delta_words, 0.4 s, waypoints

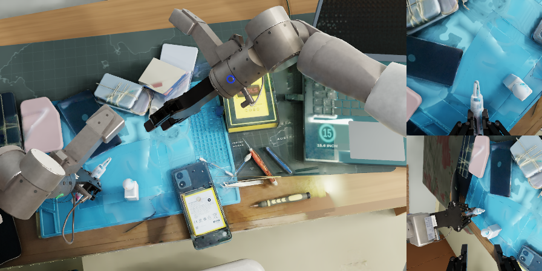R -78 799 294, -74 60 -31, 50 79 35, 40. L -217 907 220, 14 96 24, 76 5 -64, 12. Camera 969, 0 95 32, 100 0 0

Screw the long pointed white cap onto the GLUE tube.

R right 0 tipaway 1 ccw 1 open 1 L left 8 down 20 near 4 tipnear 9 ccw 4 tipleft 3 close 12
